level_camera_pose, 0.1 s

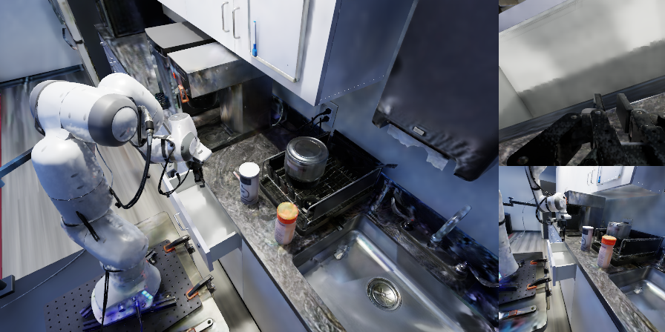R -208 890 774, 12 99 -4, -17 6 98, 19. Camera 1127, 0 71 70, 100 0 0
R448722444512599496483506598019

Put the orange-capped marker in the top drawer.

R458719447509599496509503600026
